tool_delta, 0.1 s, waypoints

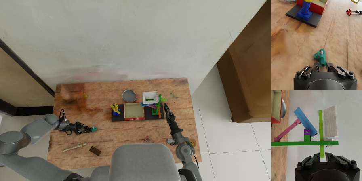R 194 1050 414, -29 1 96, -2 -100 1, 19. L -325 1256 298, 74 67 0, 30 -32 -90, 20. Camera 1272, 0 90 44, 100 0 0

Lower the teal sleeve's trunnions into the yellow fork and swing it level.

R500500500499501501501 L499500500500501501480
